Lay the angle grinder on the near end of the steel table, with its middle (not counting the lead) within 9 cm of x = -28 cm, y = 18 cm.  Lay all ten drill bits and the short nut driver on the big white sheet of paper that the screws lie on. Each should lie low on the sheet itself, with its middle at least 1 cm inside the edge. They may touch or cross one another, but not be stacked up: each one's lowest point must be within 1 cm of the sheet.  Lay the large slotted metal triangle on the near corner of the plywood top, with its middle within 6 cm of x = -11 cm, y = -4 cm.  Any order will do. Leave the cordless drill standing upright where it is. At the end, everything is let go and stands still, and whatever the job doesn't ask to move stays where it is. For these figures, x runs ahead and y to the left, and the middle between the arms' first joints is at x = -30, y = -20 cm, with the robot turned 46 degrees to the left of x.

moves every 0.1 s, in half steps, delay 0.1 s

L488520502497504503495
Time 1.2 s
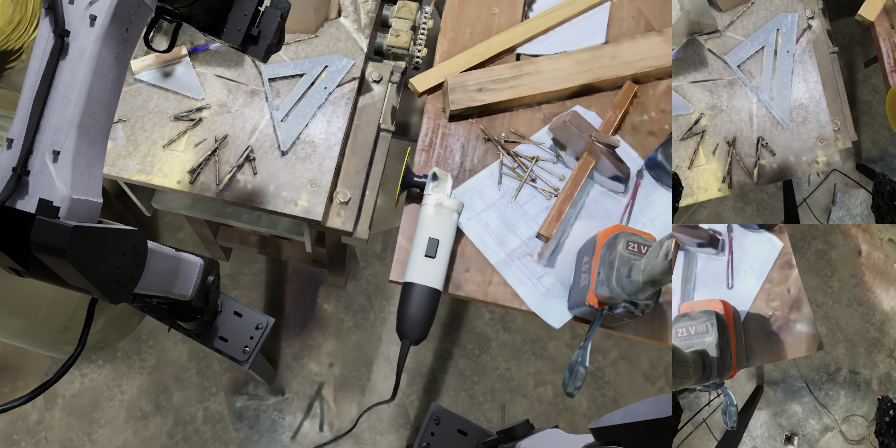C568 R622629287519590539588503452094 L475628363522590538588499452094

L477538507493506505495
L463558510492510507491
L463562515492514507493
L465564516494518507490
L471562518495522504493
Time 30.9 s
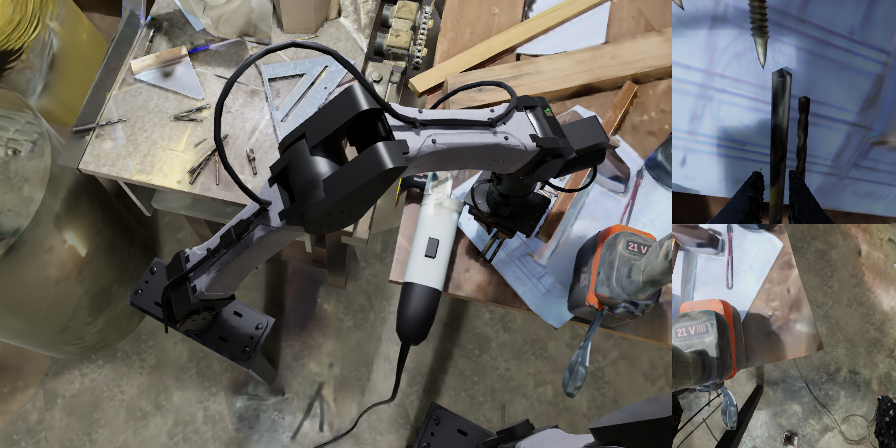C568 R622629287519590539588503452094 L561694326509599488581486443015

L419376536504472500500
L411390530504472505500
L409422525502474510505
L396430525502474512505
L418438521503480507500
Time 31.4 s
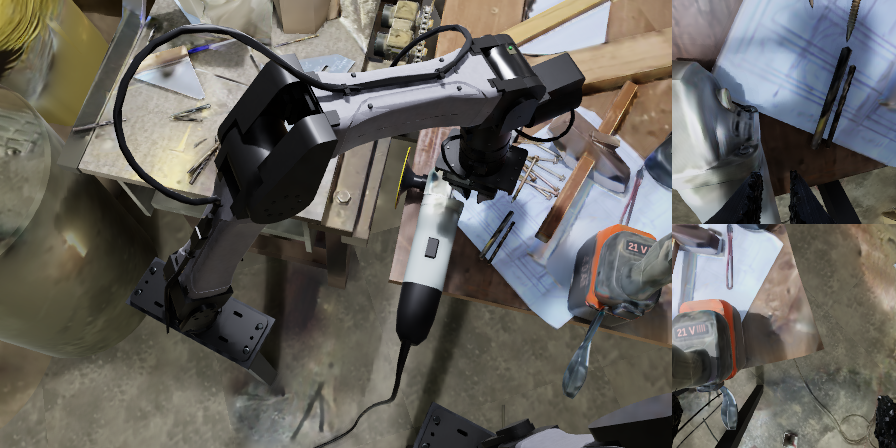C568 R622629287519590539588503452094 L549677332512599490589485458018

L420442525506480504500
L416450526507480506500
L400460530505478509500
L394462537507476506500
L394470537508476505505
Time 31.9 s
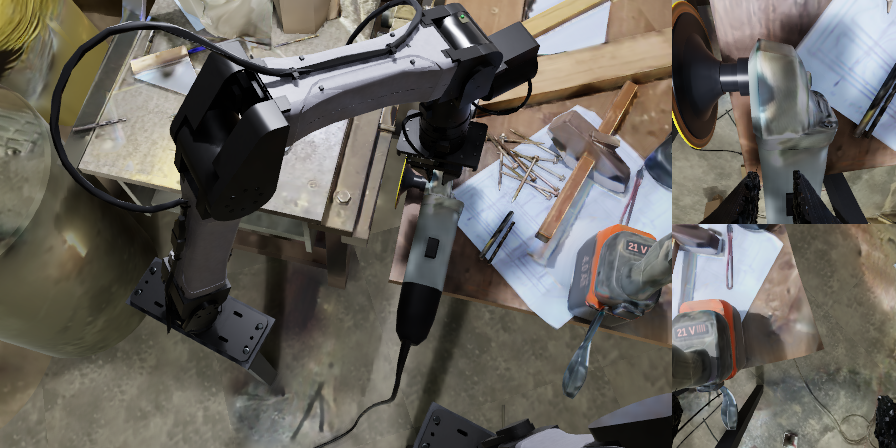C568 R622629287519590539588503452094 L535672337510599490595488470019

L395476534508478505505
L404482533508478505500
L407488536510480503500
L412496539511480502500
L416502539513482501500
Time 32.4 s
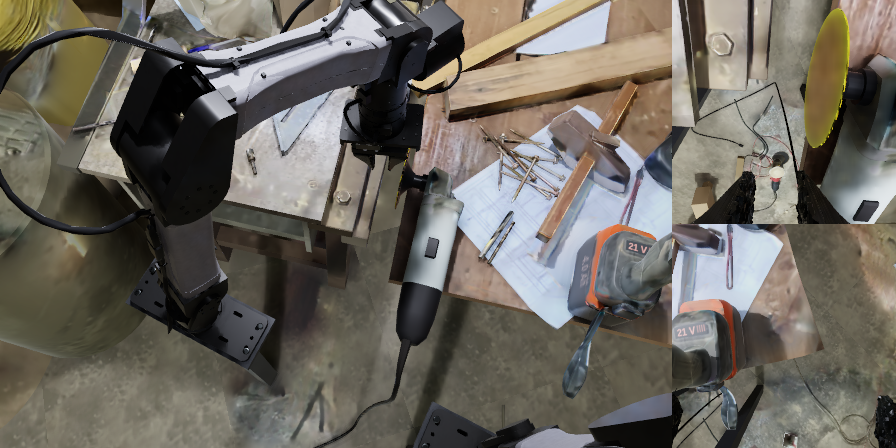C568 R622629287519590539588503452094 L516673343506599490599493487023

L422506541513484501505
L424508541515484501505
L422508543515484501500
L422508543515484501500
L423508545516484502500
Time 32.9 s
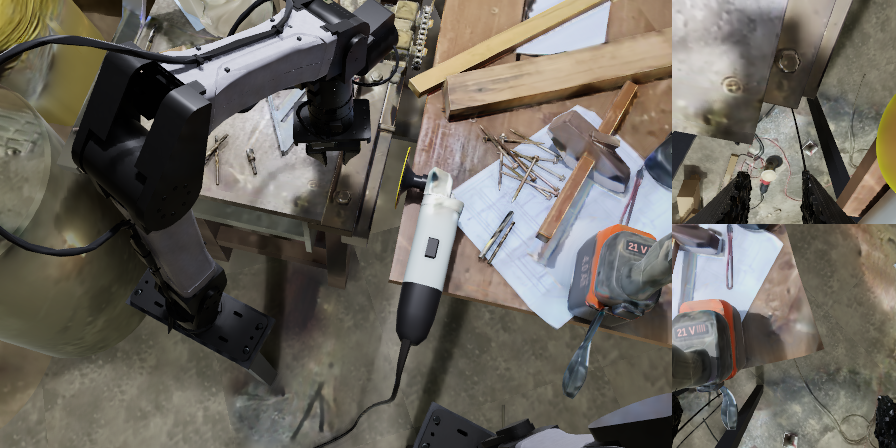C568 R622629287519590539588503452094 L500680348504599490600496502028

L422512543516486502500
L422512543516486502505
L422512543516486502505
L423510545517486504500
L426508542515488505500
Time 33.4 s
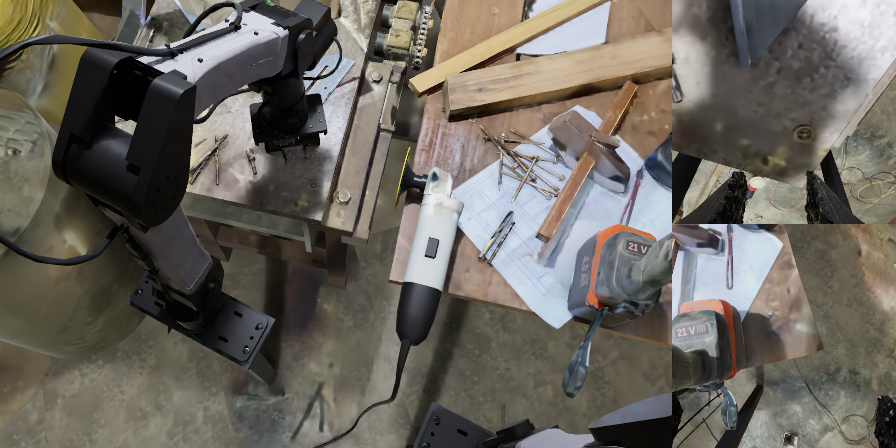C568 R622629287519590539588503452094 L484687354504600492598498518032

L445500534515494505500
L451500530513496506500
L456500526511496506500
L456502524509496507500
L457502521509496507500
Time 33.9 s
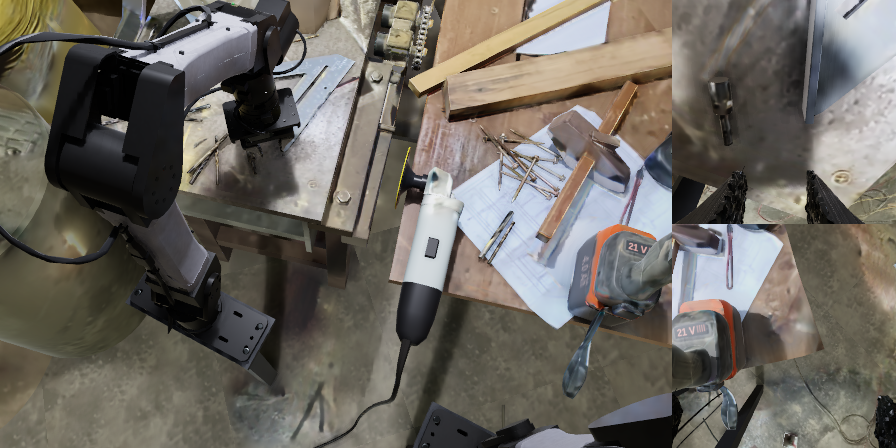C568 R622629287519590539588503452094 L475691358503600495597498526032

L463502516507498506500
L468502512505498507500
L471500513505500507500
L472502511505500507500
L471504509503498507500
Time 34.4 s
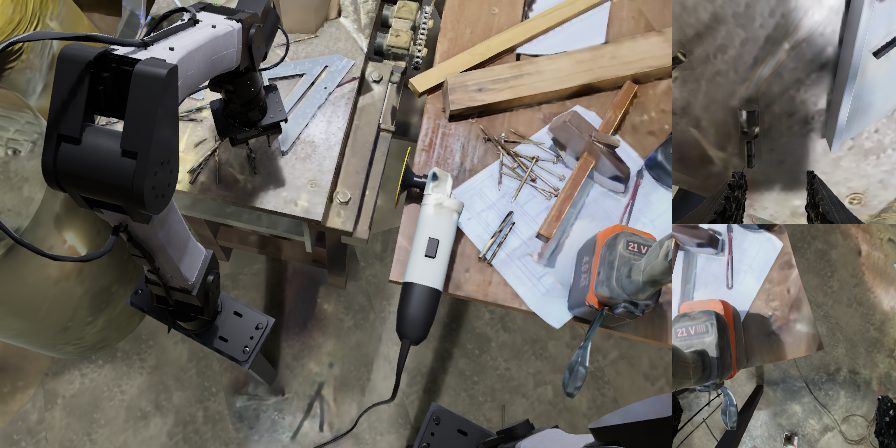C568 R622629287519590539588503452094 L471692361503600497596498530032

L469504510503498507500
L473502508503500507500
L479500506503502507500
L483498505503502507500
L484496504503502507500
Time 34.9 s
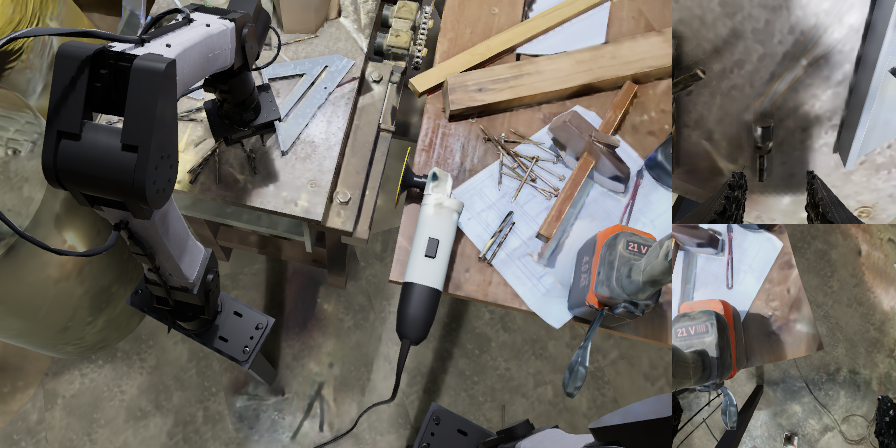C568 R622629287519590539588503452094 L468693362503600497595498531032

L484496504503502507500
L484496502503502507500
L487496501
L492496501
L496494501
